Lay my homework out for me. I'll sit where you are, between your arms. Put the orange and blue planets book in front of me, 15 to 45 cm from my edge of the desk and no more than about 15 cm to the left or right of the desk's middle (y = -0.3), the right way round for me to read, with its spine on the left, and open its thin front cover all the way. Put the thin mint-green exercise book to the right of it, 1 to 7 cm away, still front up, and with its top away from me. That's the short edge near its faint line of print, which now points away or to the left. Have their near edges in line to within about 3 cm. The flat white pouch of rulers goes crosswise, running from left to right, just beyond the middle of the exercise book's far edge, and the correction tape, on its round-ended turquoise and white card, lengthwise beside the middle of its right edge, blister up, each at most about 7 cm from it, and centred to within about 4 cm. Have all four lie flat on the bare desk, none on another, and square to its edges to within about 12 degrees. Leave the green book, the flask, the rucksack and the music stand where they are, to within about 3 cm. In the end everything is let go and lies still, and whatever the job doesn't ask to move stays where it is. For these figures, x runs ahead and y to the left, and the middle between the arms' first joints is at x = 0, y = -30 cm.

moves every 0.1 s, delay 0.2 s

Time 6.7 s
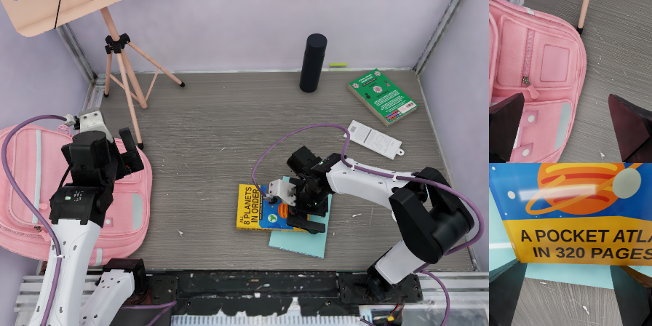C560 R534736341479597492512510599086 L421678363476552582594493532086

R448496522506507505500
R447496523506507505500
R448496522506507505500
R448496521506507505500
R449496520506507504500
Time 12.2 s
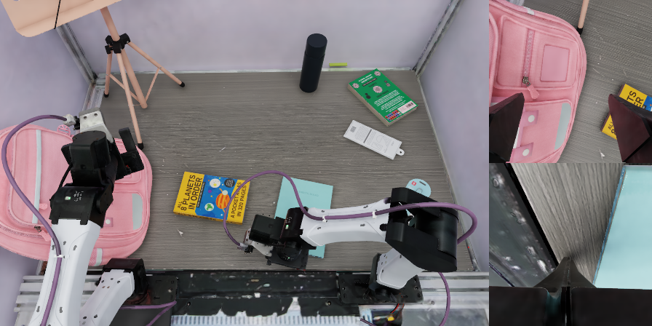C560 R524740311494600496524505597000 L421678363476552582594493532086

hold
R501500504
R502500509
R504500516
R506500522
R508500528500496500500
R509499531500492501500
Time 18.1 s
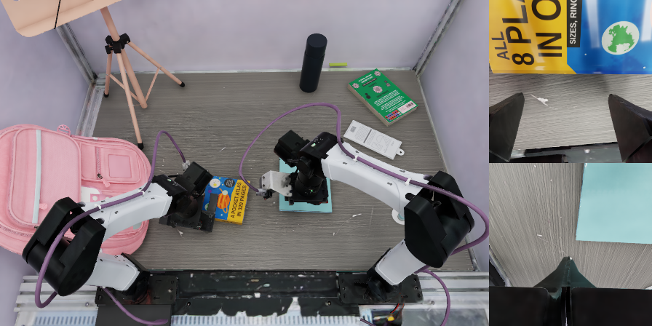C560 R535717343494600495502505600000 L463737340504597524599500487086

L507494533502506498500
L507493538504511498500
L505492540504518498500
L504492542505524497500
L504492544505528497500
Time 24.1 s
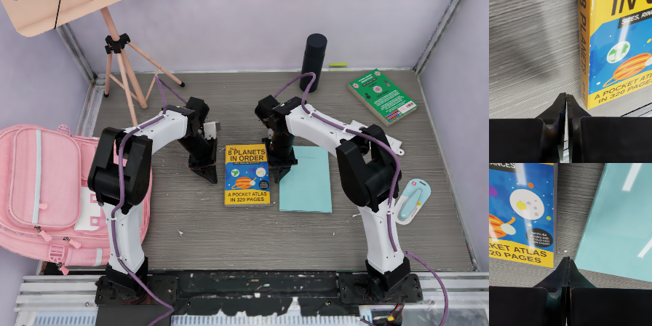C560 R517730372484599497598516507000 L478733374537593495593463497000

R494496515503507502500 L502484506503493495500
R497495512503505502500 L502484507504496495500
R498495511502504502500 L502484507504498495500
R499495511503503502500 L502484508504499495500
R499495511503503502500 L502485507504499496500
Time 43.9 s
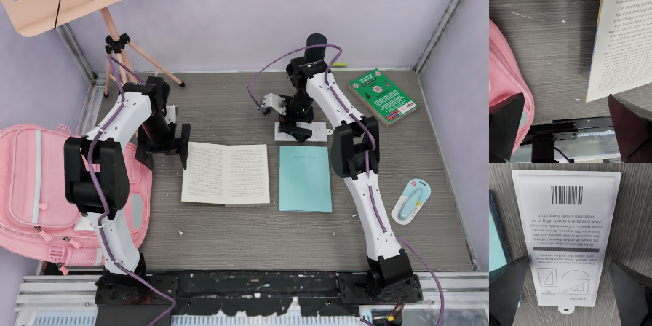C560 R534738415476597496503505600084 L447718378509600500600491505085

R510459499503506501492
R521451500503512501492
R534456497502520500484
R546456496501527499484
R552458495501531498487
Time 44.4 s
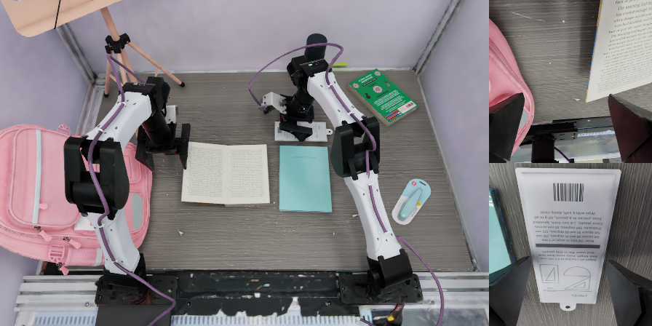C560 R535736415476597496506506600076 L447718378509600500600491505085

R551460498503532498495
R548466496503532497500
R547468494503532496500
R546468493504532496500
R546468493504532496500
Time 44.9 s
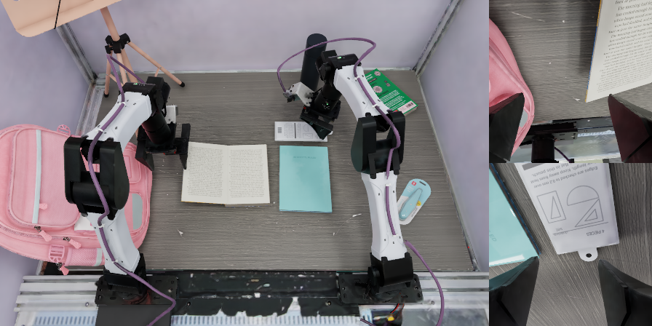C560 R553730412476597497538512592062 L447718378509600500600491505085

R546469490504533496500
R545470489505533495500
R544472486504533495500
R542473485504533495500
R540473485505533495500
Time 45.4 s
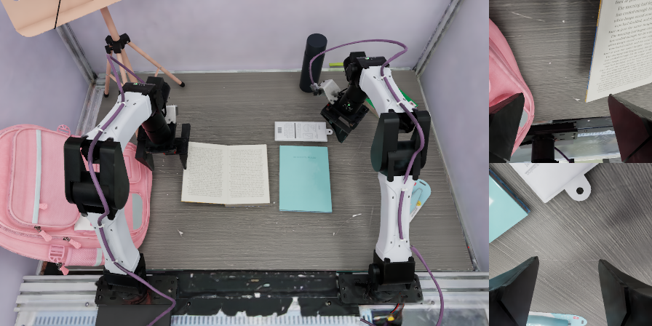C560 R569728407479598501567514573062 L447718378509600500600491505085

R540475482505533495500
R539476480504533495500
R538477480505533494500
R536479479505533494500
R535481477504532494500
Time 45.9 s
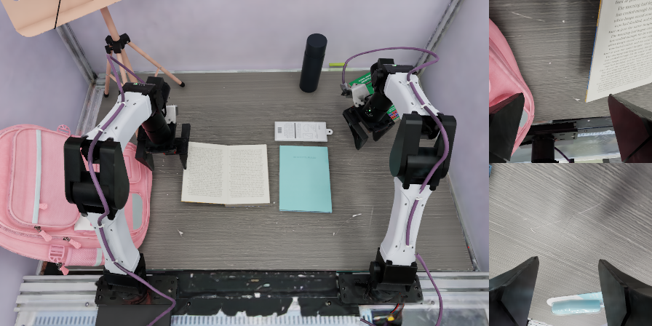C560 R584726398482598504589514544062 L447718378509600500600491505085

R533482476504532494500
R533482476505533494500
R531484474505533494500
R530485473504533493500
R528486474505533493500
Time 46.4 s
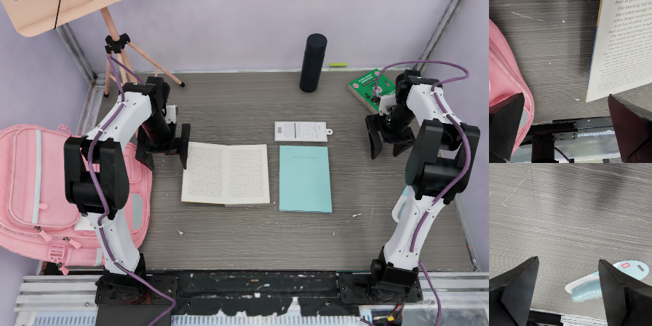C560 R596726387487599507599512510062 L447718378509600500600491505085

R527489474504533493500
R525491472504533493500
R524491472504533493500
R522493471504533493500
R522494471504533492500
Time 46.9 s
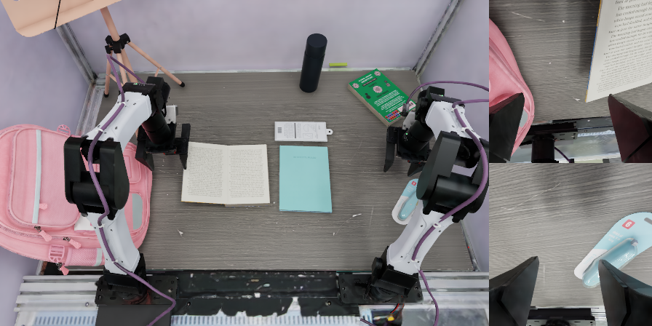C560 R605727374492599509596510475062 L447718378509600500600491505085

R522495474504531492500
R521496478504527492500
R520495483504523493500
R518495488504518493500
R518494491504515493500
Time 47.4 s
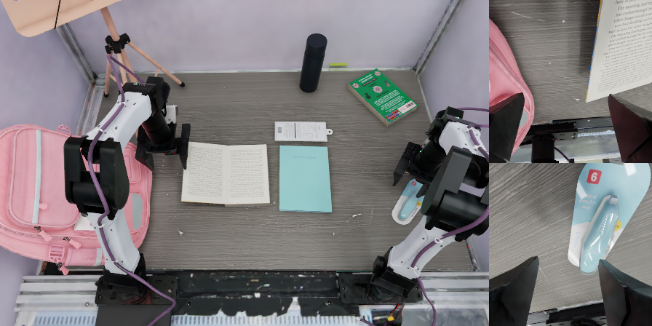C560 R611729361497599510583508445062 L447718378509600500600491505085

R517494493504512493500
R517493494503510493500
R516493494503508493500
R516493495503508493500
R516493494502508493500
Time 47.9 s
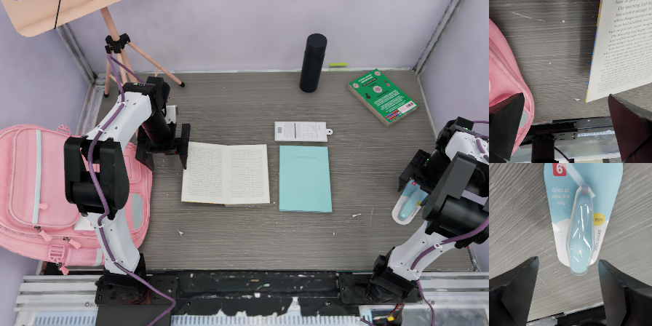C560 R614730356499599511576508435062 L447718378509600500600491505085

R515492495502507493500
R513491497502506494500
R511491498502505494500
R510491499502505494500
R509491499502504494500
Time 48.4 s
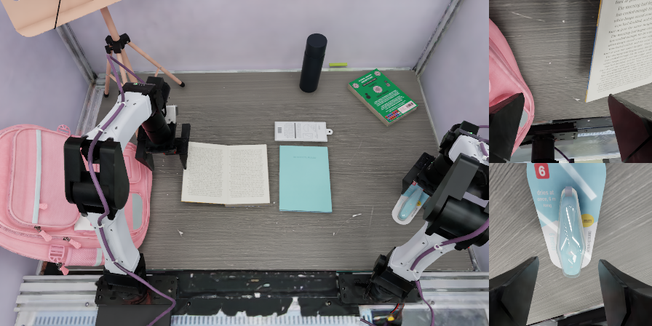C560 R616731355501599512573507432062 L447718378509600500600491505085

R509491499502504494500
R508491500502504495500
R507494500501503496500
R504498500
hold
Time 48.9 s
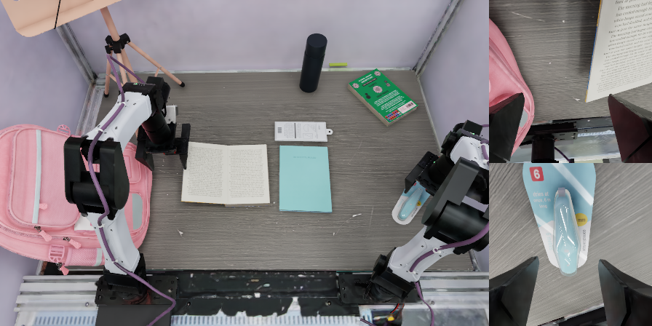C560 R618729354505599514572506430062 L447718378509600500600491505085

hold
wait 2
R499509503
R498518504
R498525504
R496531501
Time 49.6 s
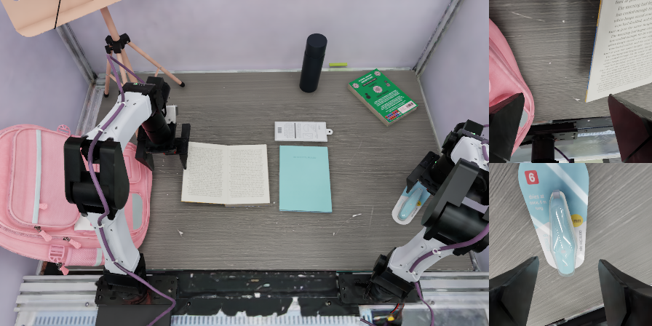C560 R619729354507599514571505429062 L447718378509600500600491505085

R497529500
R498524501
R498517502
R498513501
R497510500499499501494
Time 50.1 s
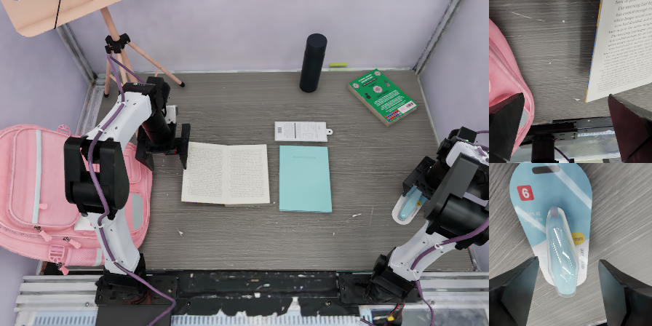C560 R619736355507599514570505429062 L447718378509600500600491505085

R496509498498499501494
R495509497498499502488
R495509496497499502488
R496507496497499502488
R497504498499499501488
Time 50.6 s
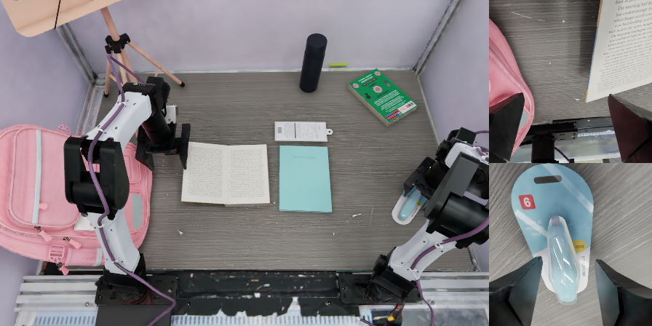C560 R620738355508599515570505429052 L447718378509600500600491505085

R498501500500499500488
R498499500500500500488
R499498501500500500488
R500498501500500500488
R500498501500500500488
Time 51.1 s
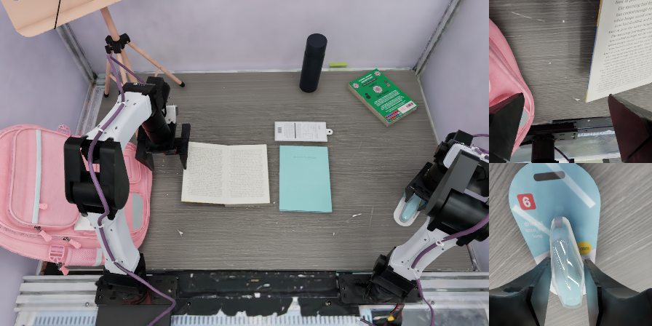C560 R619740354507599513570505429033 L447718378509600500600491505085

R500498501500500500494
R500498501500500500494
R500495501500500500494
R501491501500500500504
R501483501
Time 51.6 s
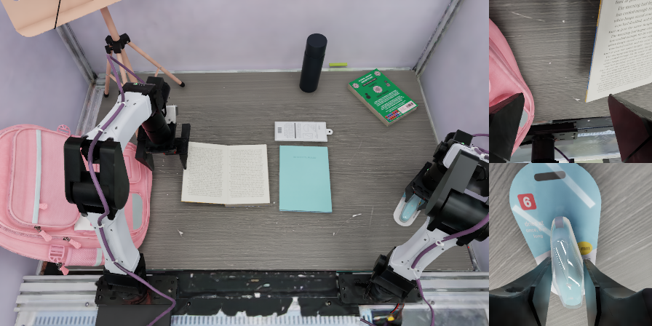C560 R619740355507599513570505429032 L447718378509600500600491505085

R501474501
R502469503
R502467503
R501474502
R500483500
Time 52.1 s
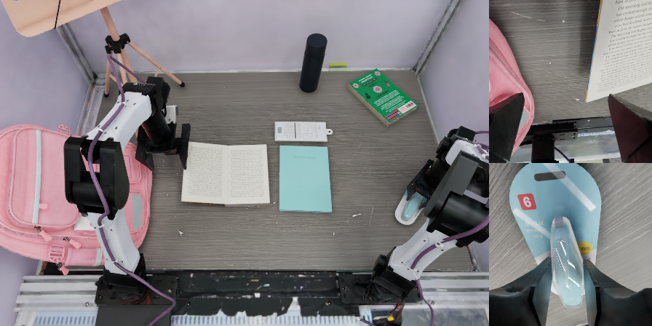C560 R619735354506599511570504429032 L447718378509600500600491505085

R500489499
R500491500
R501491502
R502491503
R502492503503500499500
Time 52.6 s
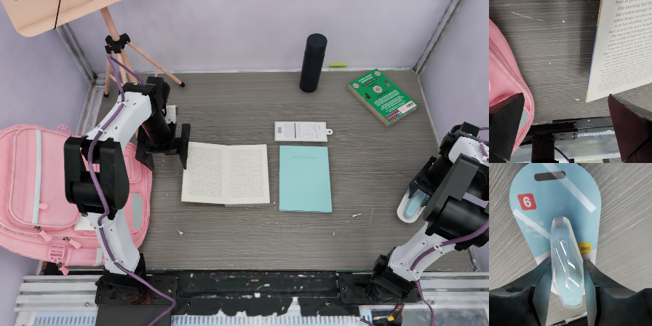C560 R618732354505599511570504429032 L447718378509600500600491505085

R502494503503500499500
R501497502
hold
hold
hold
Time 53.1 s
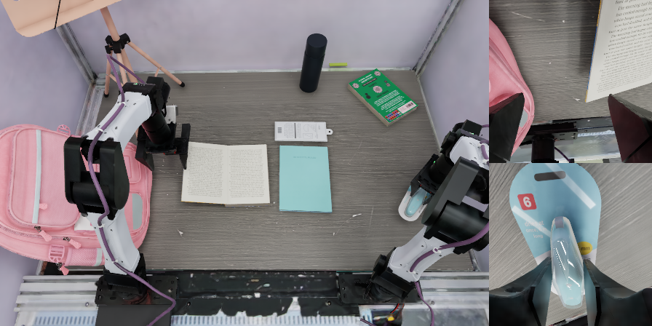C560 R619729355507599513570505429032 L447718378509600500600491505085

R490501509500494500500
R479501518500488500500
R468501525500482500500
R462503527499479500500
R470505519498484501500
R469508515497484501500
R467509514496483501500
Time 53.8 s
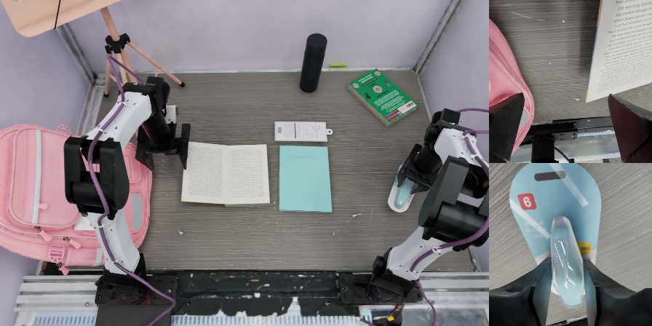C560 R609727363506598517581505442032 L447718378509600500600491505085

R470508512497484501500
R465508512497482500500
R463508511497482500500
R467508509497483500500
R464510509497482500500
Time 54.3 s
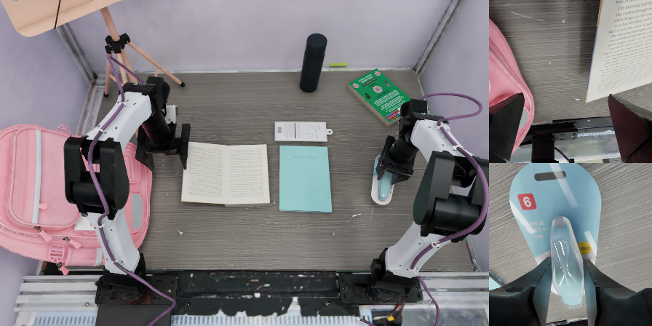C560 R595728370502598517591505460032 L447718378509600500600491505085

R463511507497482500500
R466512505497484500500
R471519504497486500500
R478526503497489500500
R488528503498493500500
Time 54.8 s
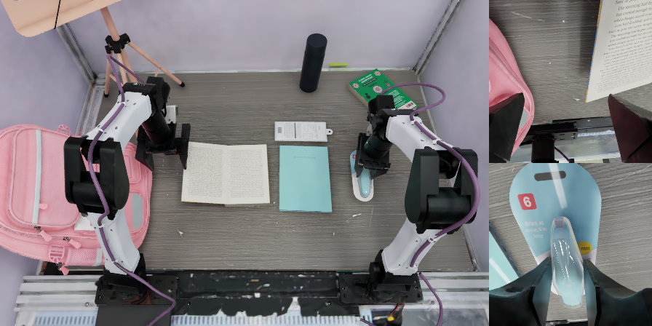C560 R580729374498599517598505480032 L447718378509600500600491505085

R494527501498495500500
R498524499499497500500
R499522496498497500500
R499521495497497500500
R499520494497498500500
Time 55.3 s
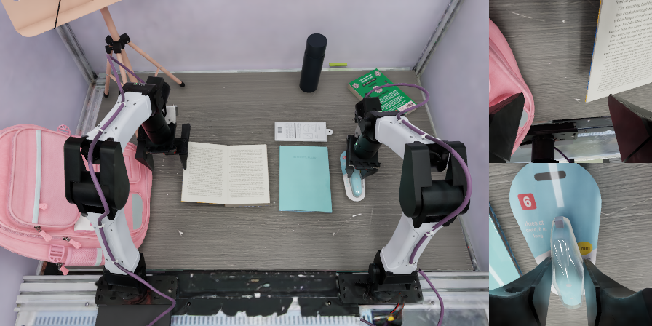C560 R576733376497598517599505486032 L447718378509600500600491505085

R499519493497498500500
R499517492497498500500
R499516492496498500523
R499515493496498500523
R499515493496498500519
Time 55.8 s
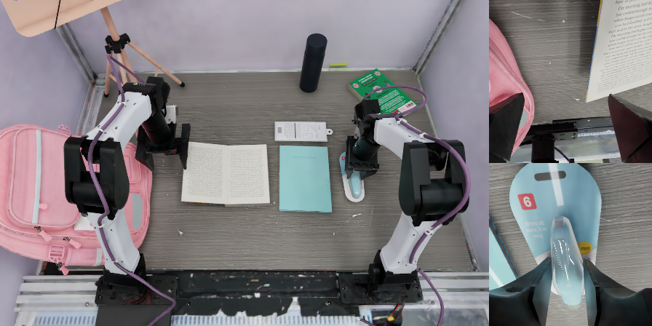C560 R576735377497598518599505486033 L447718378509600500600491505085

R499514493496498500500
R499513493496498500500
R499508494498498500500
R499503498
R499486500
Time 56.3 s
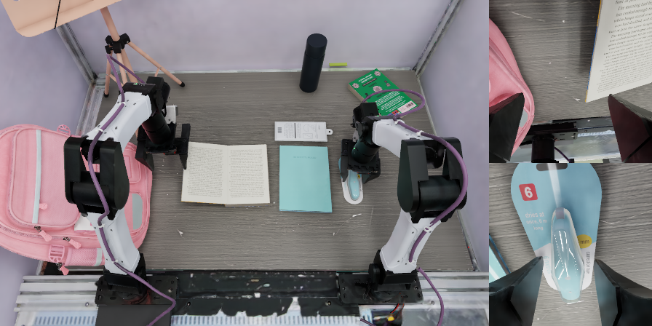C560 R576739375497599514599504487053 L447718378509600500600491505085

R499470502
R500451502501500500532
R500432504502500500532
R500431504503500500523
R500440498
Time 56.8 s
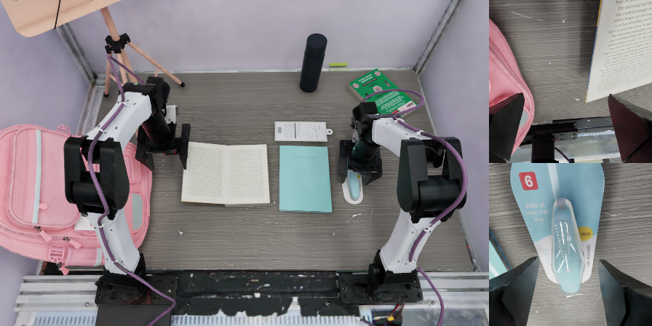C560 R576735375497599512599504488073 L447718378509600500600491505085

R500463490
R501479488497501500500
R501486491
R501486496
R500486499
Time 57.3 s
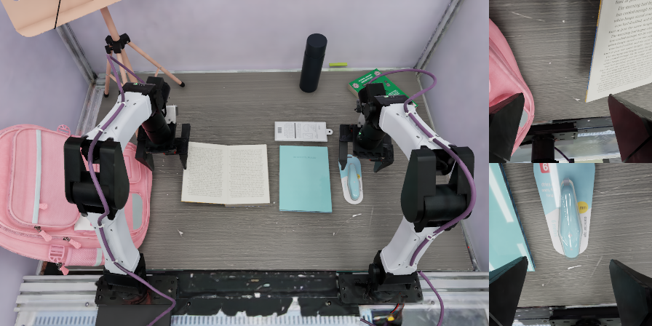C560 R575721376497599514599504488085 L447718378509600500600491505085

R500486500
R500487501
R500489502
R500493502
R500499501
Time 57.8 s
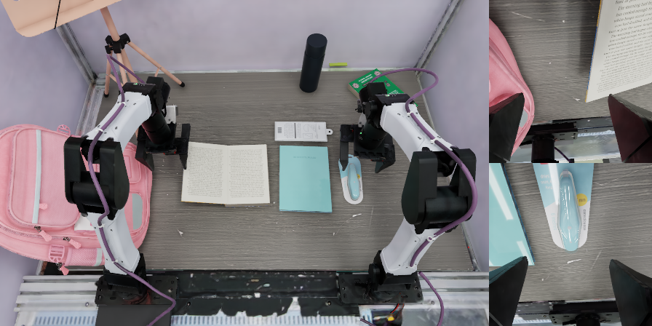C560 R575719375497599514599504488085 L447718378509600500600491505085

R500502500
R500503500
R500503500
R500503500
R500503500
R500503500
R500503500
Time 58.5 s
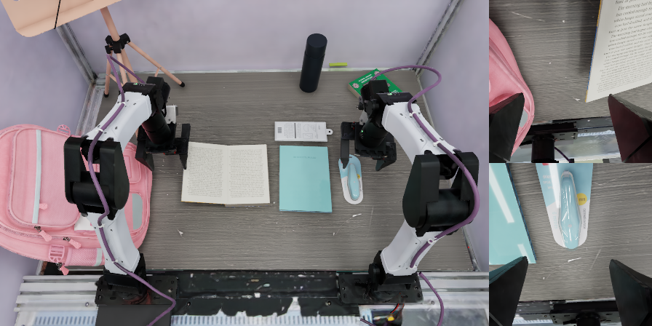C560 R575717375497599515599505488085 L447718378509600500600491505085

R501503500
R500503500
R500503500
R500503500
R500503500
R501502500
R500502500
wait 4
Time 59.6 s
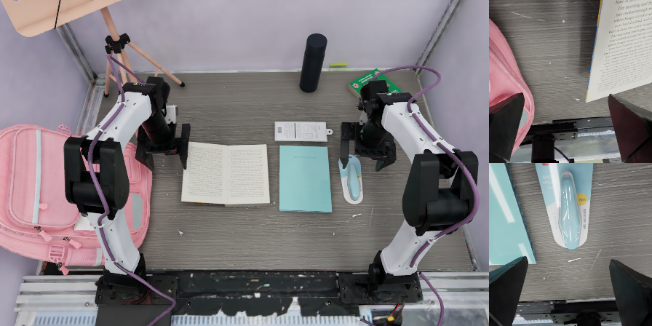C560 R575717375497599515599505488085 L447718378509600500600491505085

hold
hold
hold
hold
hold
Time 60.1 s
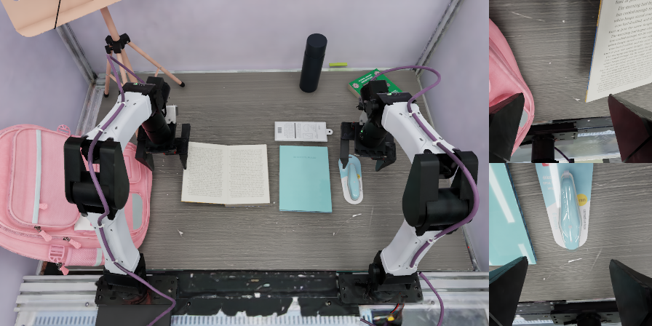C560 R575717375497599515599505488085 L447718378509600500600491505085

done
